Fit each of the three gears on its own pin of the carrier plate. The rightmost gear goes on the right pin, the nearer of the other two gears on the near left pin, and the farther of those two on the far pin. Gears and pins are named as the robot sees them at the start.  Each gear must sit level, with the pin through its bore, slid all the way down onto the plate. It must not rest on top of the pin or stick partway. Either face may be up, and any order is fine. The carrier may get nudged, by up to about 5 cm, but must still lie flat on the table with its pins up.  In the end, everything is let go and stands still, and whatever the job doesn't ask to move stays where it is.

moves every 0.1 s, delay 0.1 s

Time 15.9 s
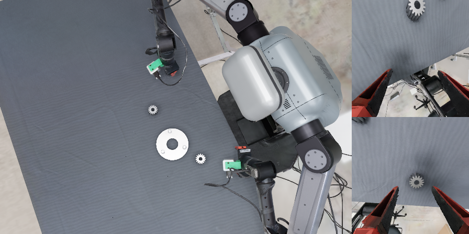C576 R494834389500600501450500587063 L563834292479594529494470595090

R498501502
R498502502
R499503501
R499504501
R499505502
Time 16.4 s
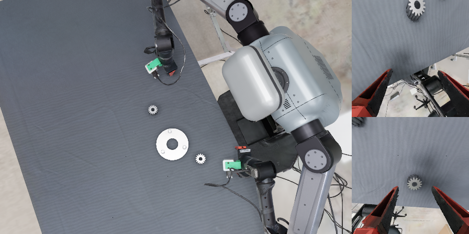C576 R492834390500600500451500587063 L563834292479594529494470595090

R500504501
hold
hold
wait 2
R503504502
R505508503
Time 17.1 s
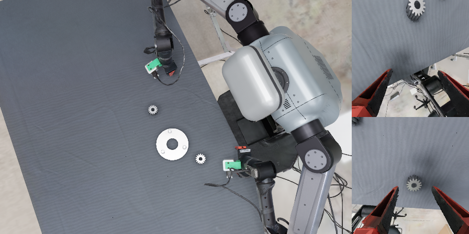C576 R492836390500600500451500587063 L563834292479594529494470595090

R506509504
R505508503
R505507503
R503505502
R503505502
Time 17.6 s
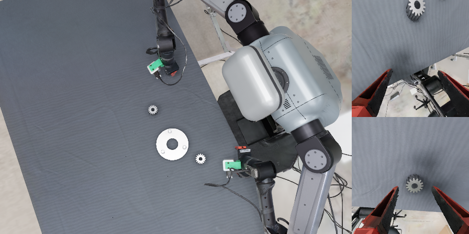C576 R494840392500600500450500587063 L563834292479594529494470595090

R502506501
R502505501
R501505500
R501505500
R501505500
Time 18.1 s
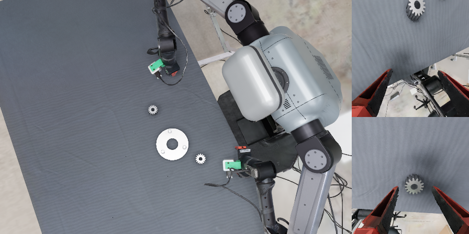C576 R495842392500600500451500587063 L563834292479594529494470595090

R501505500
R500505499
R500505499
R501505498
R501505498
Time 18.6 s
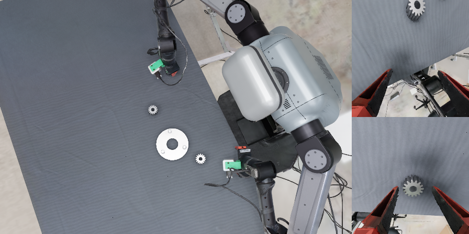C576 R495844393500600501451499587063 L563834292479594529494470595090

R501505498
R500506498
R501506498
R501505498
R501505498
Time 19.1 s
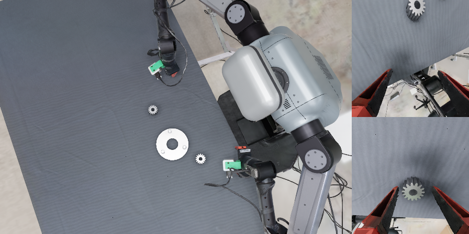C576 R495846393500600501451499587063 L563834292479594529494470595090

R501505498
R501503498500499500460
R501501497500499500460
R500501498500499500460
R500501498500499500460
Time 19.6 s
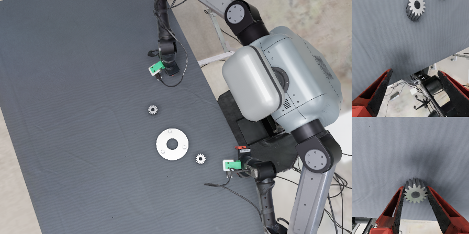C576 R495848393500600500451500587042 L563834292479594529494470595090

R501501498500499500460
R500500498500500500460
R500501499
R501501498
R500501499
hold
R500490499
R500480499
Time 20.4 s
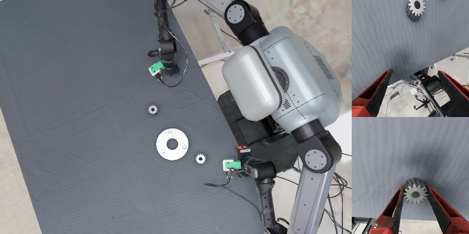C576 R495848393500600501451499587042 L563834292479594529494470595090

R499472498
R497470497
R497475496
R497479493
R498486489
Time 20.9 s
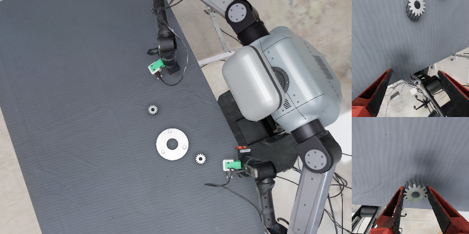C576 R495837391501600501451500587042 L563834292479594529494470595090

R498490486
R499494486
R499495485499500500490
R499497485500502500490
R499497483
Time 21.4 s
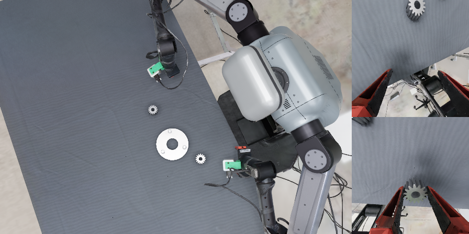C576 R495834385501600501452500588042 L563834292479594529494470595090

R499498483499501501490
R498498483499502501490
R498498484500502501490
R498497485500502501490
R498497484
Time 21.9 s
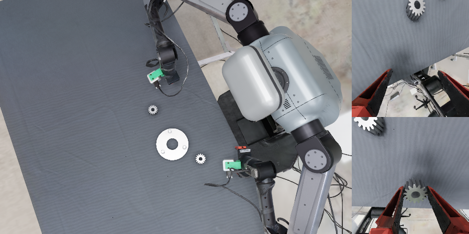C576 R495835378500600501456499590042 L563834292479594529494470595090

R498497484499502500490
R498497483
R498497483500502500490
R498498483
R498498483500502501490
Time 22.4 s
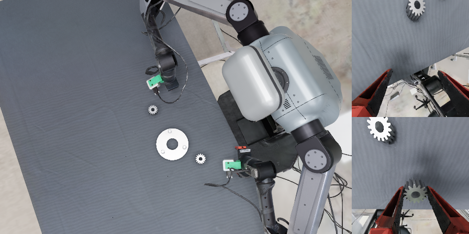C576 R495834371501600501459500591042 L563834292479594529494470595090

R499497485
R499497485499501500490
R498497485499502500490
R498497484500503501490
R498497483
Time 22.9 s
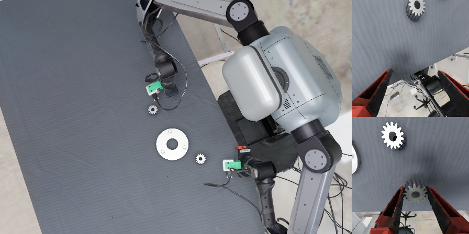C576 R495835364501600501463500593042 L563834292479594529494470595090

R499497482499501500490
R498497483499502500490
R498497486
R498497485500502501490
R498497484
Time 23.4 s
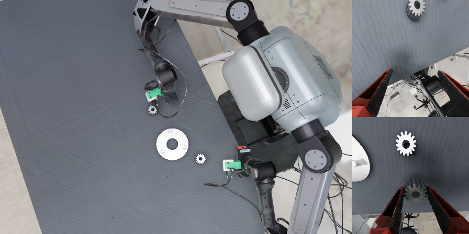C576 R495835356501600500466500594042 L563834292479594529494470595090

R498497483500502501490
R498497483
R498497484500502500490
R498497484
R498497485499502501490
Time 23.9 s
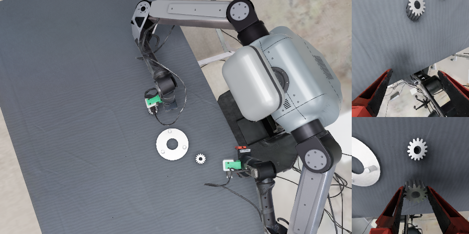C576 R494835350501600501470500595042 L563834292479594529494470595090

R498497485499502501490
R498497485500502501490
R497496484500502501490
R499496483500502500490
R498496483
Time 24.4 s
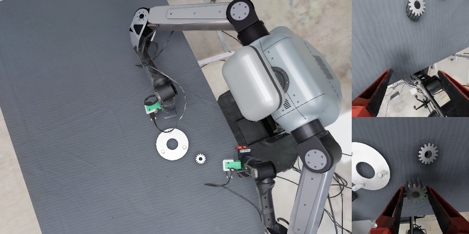C576 R494835342500600500474500597042 L563834292479594529494470595090

R498497483500502501490
R498497485
R499497485499501501490
R498496485
R497496485
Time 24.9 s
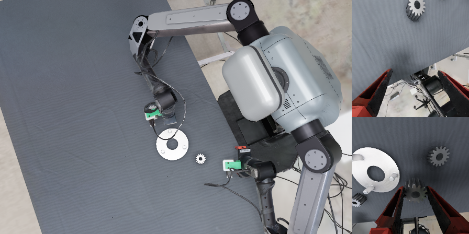C576 R494835335500600500477500597042 L563834292479594529494470595090

R497496485500501500490
R498497486
R498497487
R499496489
R498496491
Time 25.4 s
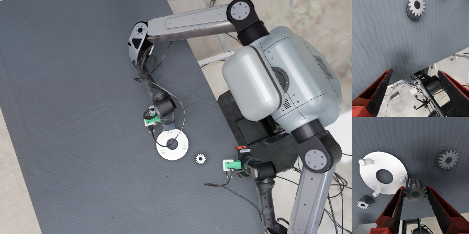C576 R494835329501600501478499598042 L563834292479594529494470595090

R498496491
R498497493
R498497493
R498497494
R498497494
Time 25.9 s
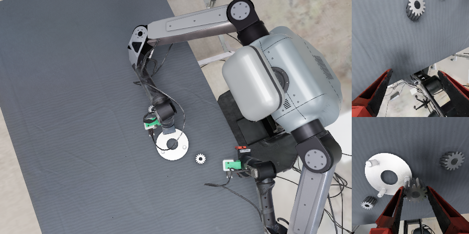C576 R494835326501600501478499598042 L563834292479594529494470595090

R498497494
R498496495
R498497496
R498498495
R498498495
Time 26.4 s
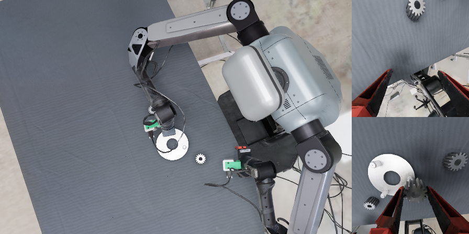C576 R494835324500600501478499598042 L563834292479594529494470595090

R498498496
R498499497
R498501498
R499501498
R500502498
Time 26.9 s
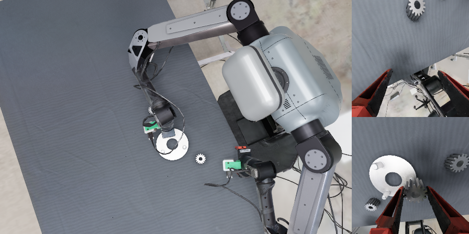C576 R493836322500600501478499598042 L563834292479594529494470595090

R499502499
R499501499
R499500500
hold
hold
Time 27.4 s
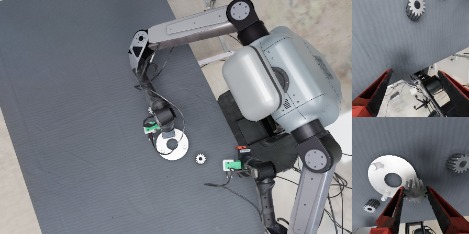C576 R493837322501600501478499598042 L563834292479594529494470595090

R499498499
R499498499
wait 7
R501499500
R502497500
R503497500
R504497500
R505498500
R505498500
